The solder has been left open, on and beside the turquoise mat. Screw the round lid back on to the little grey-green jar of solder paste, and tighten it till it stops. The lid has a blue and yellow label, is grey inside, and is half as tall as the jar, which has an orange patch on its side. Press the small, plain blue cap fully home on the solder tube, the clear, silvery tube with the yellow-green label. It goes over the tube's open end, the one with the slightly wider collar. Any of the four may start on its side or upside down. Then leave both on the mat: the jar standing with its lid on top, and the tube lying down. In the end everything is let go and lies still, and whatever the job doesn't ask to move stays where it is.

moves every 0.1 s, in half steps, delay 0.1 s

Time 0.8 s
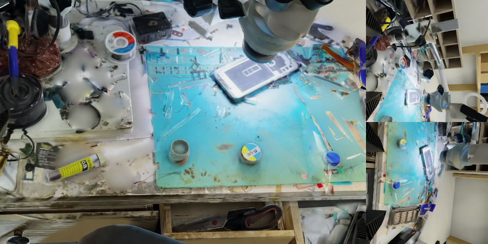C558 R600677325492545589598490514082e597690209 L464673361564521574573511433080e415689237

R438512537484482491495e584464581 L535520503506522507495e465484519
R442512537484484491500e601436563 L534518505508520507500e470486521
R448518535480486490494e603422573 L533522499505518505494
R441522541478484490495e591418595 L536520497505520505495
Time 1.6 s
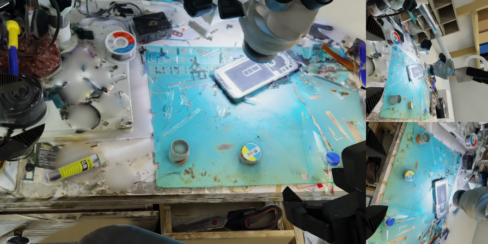C558 R576684339480568570591487539071e623670243 L478680361581521554549525417069e406685246

R446520536482484492494 L533514493505520505494
R440520535480484492495e501438592 L535514493508520507495
R444518534482484492500e495436585 L531514493508520507500
R450522533481484490494 L533514491505520505494
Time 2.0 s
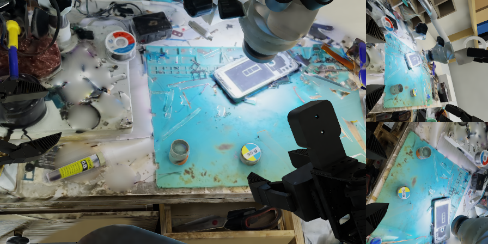C558 R564688346476578558585488551065e622660262 L484683359587523543536531412063e404685252

R441522533480484492495 L533516493508520507495
R446518534480486492500e460452582 L533514493508520507500
R448520533482486492500e463438575 L531514493505520505500
R449522537481484490500 L531514493508520507500
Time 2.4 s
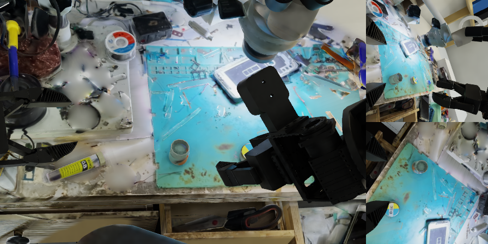C558 R552692352475587543578492562060e615651279 L491686357592525531521536409058e403684259

R450522533481484490500 L529514494508518507500
R459522529484488491500 L527510494505516505500
R470524525488490492500 L522508496505512503500
R475522517491492494500 L518506496505510503500
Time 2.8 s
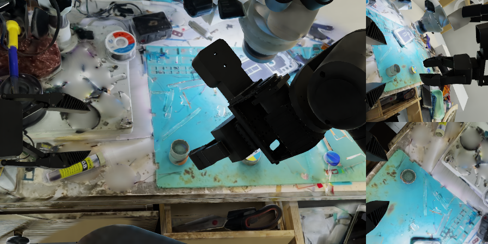C558 R542697359476593529570496571060e605641291 L497689356594527521508541409058e403684265

R480516512491494496500e476458523 L514506497503508504500
R484514512493496495500e481454518 L510504500502506502500
R496510511497498495500 L508502498500506502500
R493510506495496497500 L506504499
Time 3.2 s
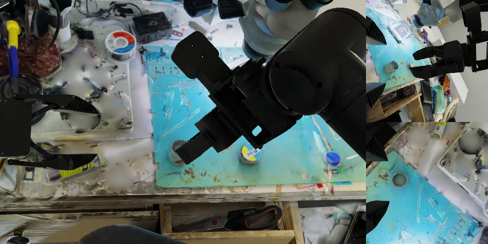C558 R537700361478595523567498574060e600635296 L499690355594529517503543410058e404684269

R495508507 L506502499502504502500
R493508508498498498500e491466508 L506502499
R495510505e491460508 L504502499
R501508506497498495500 L504502499500504502500
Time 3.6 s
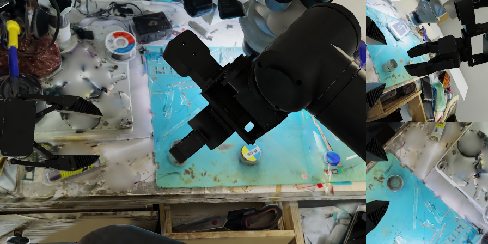C558 R535702362477595520566500575060e597631298 L500690355594529515500544410058e404684270

R497508505 L506502499
R495504505
Re498478500
Re500478500
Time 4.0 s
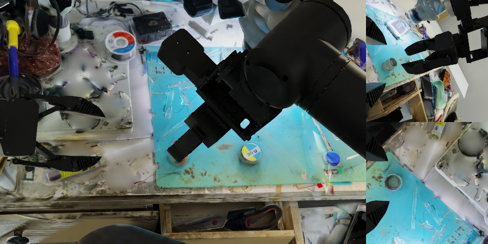C558 R534703363478596518565500576060e595628299 L501690355594530513499544410058e404684271

R507500503
hold
hold
hold
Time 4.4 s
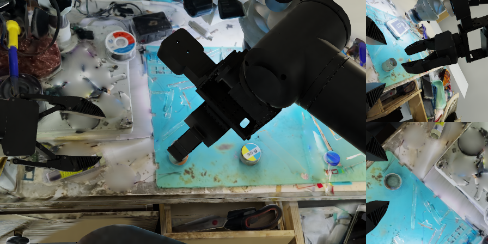C558 R535703363479596519565499576060e595626299 L501690355594530513499544410058e404684271

hold
R498510502
R496522503
R495536505500498500500
R493544508e487506507
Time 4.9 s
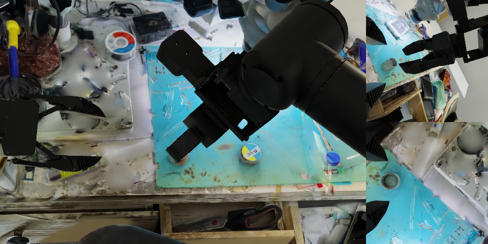C558 R534706364479596519565500576060e595626299 L501690355594530513499544410058e404684271

R495540505e487502507
R499530504
R499518504
R498514502
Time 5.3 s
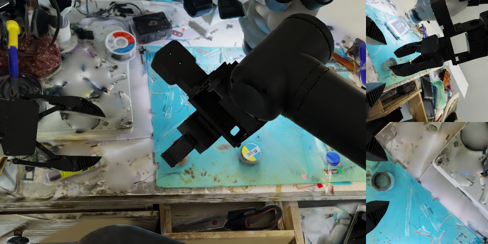C558 R533712366478596518565500576060e593628300 L501690355594530513499544410058e404684271

R500508500500500498460
R500504500500500498460
R500502500500500500460
R502502500500500500468
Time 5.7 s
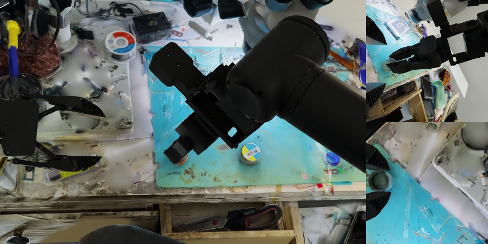C558 R533714366479596518565500576032e592628300 L501690355594530513499544410058e404684271

R502502500500500500469
R502502498500500500469
hold
R502492500
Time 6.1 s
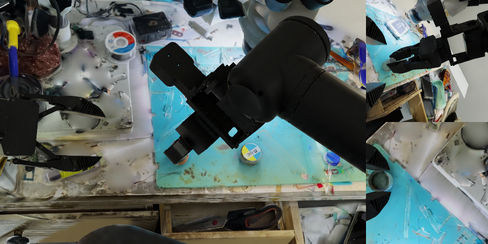C558 R533714366479596518565500576032e592628300 L501690355594530513499544410058e404684271

R504482499500498500490
R504468499505492505490
R506460501512488508490
R507466496517482513490 L506502501
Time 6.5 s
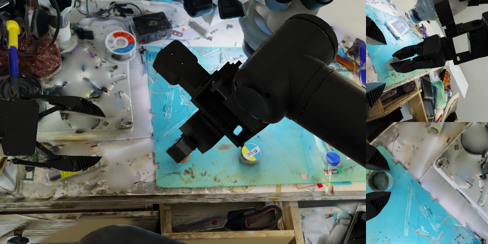C558 R534710365476595519562500579032e596627299 L501690355594530513499544410058e404684271

R501474494520476516490 L513504501
R504482489520476516490 L515504501
R503484485520474518490 L517504503
R505486485520474518490 L523504503
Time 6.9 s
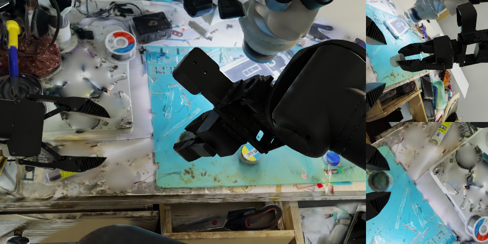C558 R535705365461588528548494587032e609626291 L503691355594530513498544410058e405685272

R505488485520476516490 L531506504
R503488485520476516490 L538508504
R503488487520474518490 L540508504502502498500
R505488487520476518490 L540508504
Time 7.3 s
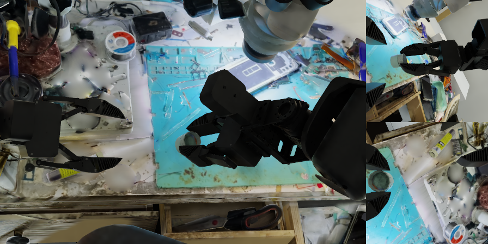C558 R535701363445577532533484593032e619629281 L510693356594530513498544410058e408687275

R507488486520476518490 L540508504
R505488487520476518490 L540508504
R511490492517478515490 L538506504
R509496496510488508490 L525504503
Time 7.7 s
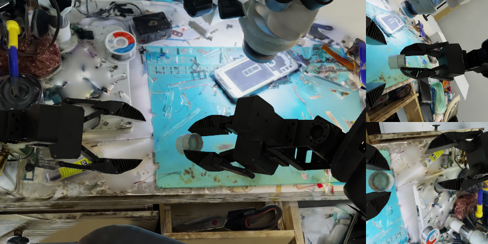C558 R536698360429564531517473595032e625634273 L518695357595530513498545411058e413689278

R508494498510490510490e505528487 L521504502
R503490495513484512490e503530487 L521504504
R508492498512488510490 L521504502
R505490503508494507490 L513502501
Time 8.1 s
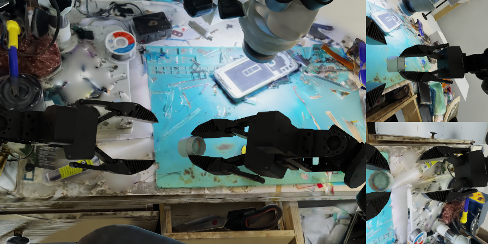C558 R537697359422556528510466594032e626639270 L522696358595530513498545411058e415690279

R506490499510490508490 L511502502
R504486497515486511490 L513502501
R506492499510488510490 L511502502
R504492501508492507490 L511502502
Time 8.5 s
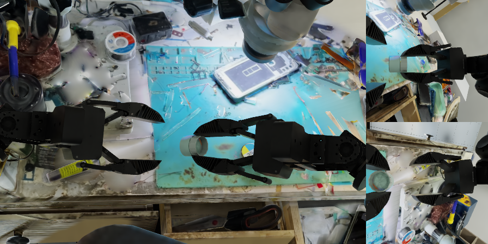C558 R538696357416548525504460591032e626642270 L524696358595529513498545411058e417691280

R503492504507494505490 L511502502
R502494502505494503490 L512502500
R500496502 L506500501
R501496504
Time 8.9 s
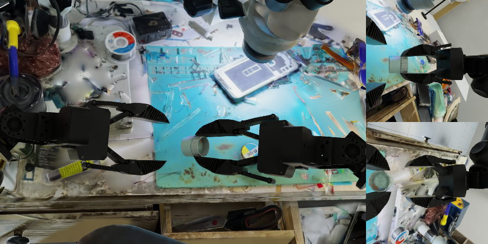C558 R538695357414545523501457590032e625644270 L526697358595529513498545411058e418692281

R498494502
R498494502
R500494502
R500496502
hold
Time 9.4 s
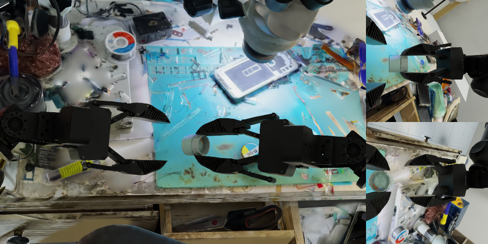C558 R538695358414545523501456590032e625644270 L526697358595529513498545410058e419692281

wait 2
L510504500
L519508502
L533512503
L542516506498498498500
L540514504
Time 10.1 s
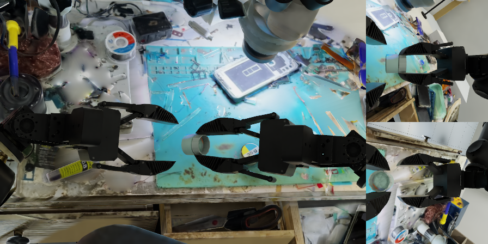C558 R538695358414545523501456590032e625644270 L531698359595529513499544410058e422693282

L533512501
L523506501
L515504501
L506502501500500502460
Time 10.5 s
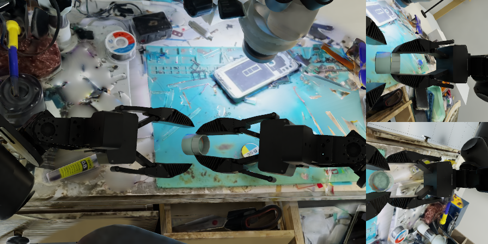C558 R538695358414545523501456590032e625644270 L537700360595529513499543410058e426694284

L502500500500500502460
L502498498502500500460
L502500498502500500469
L502500498500500500470
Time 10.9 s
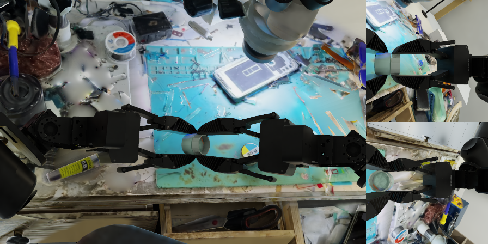C558 R538695358414545523501456590032e625644270 L537700360595529514500544410031e426694284

L502500498500502500470
hold
hold
hold
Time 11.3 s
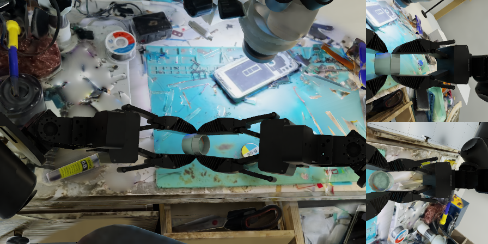C558 R538695358414545523501456590032e625644270 L537700360595529514499544410031e426694284

R500500500500500502517
R500500500500500502517
R500500500500500500515
R500500500500500500507 L497500505
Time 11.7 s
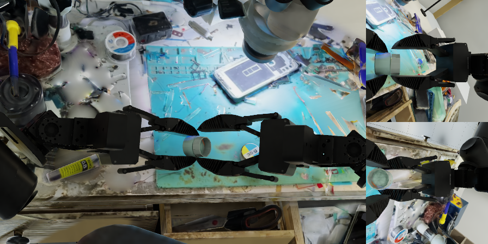C558 R538694358413544523501456590044e625644270 L538701359595529513498544410030e426694284

R507494496 L497500505
R515490493500500498500 L499500504
R525488495498502490500
R532488497496502482500
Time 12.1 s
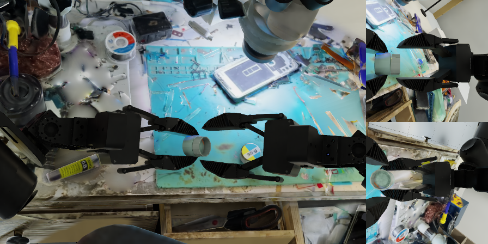C558 R540693357414546523501457590048e626643269 L538701360595529513498544410030e426694284

R533498503492500473500
R533510510491500467500
R528512515491500465505
R528514515488500464505
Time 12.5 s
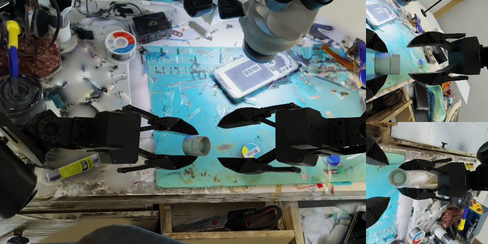C558 R547694359425563521495463593049e627636270 L538701360595529513499544410030e426694284

R530514514490502461505
R531514514490502463500e483478526
R529514512488500464500e478484531
R528512517490502463500
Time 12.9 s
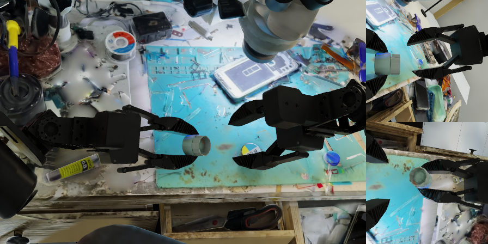C558 R554698362446583515487474596054e623630276 L538701360595529513499544410030e426694284

R531508520490502463500
R534512517488502464500
R534516517490502463505
R531516514491502465505
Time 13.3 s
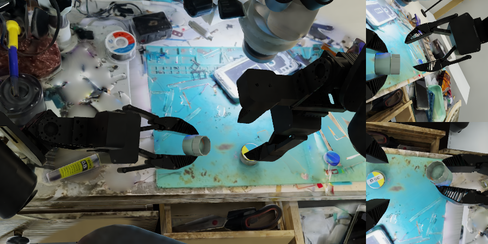C558 R560700365470595509483485597055e617625284 L538701360595529513499544410030e426694284

R520512508493502477500
R516514507494502483500
R517518505494502483500
R511516504495500485500
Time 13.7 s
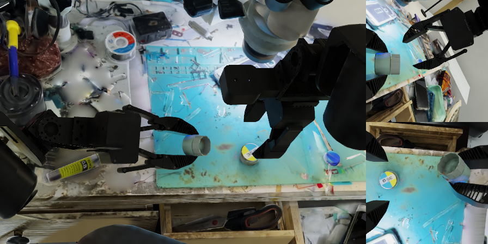C558 R563703367486599504482493598059e610622289 L538701360595529513499544410030e426694284

R511512502497500486500
R511510502498502488500
R508510500496500491500
R506512501498500492500e489510508
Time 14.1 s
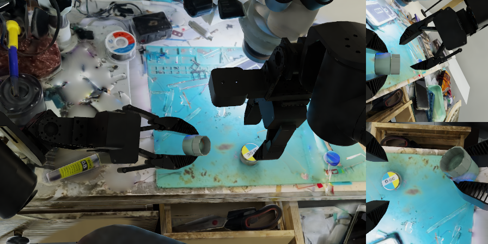C558 R564705367494600502482497598059e607622292 L538701360595529513499544410030e426694284

R506512501498502492500e491510506
R501512496497500495500
R500506498
R506504499
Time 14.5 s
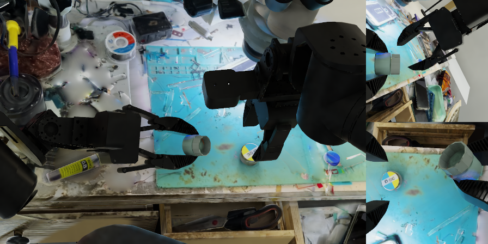C558 R565707368498600501482498598059e605623294 L538701360595529513499544410030e426694284

R506502499
R504502499
R504504499
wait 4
R502512500
R502522500
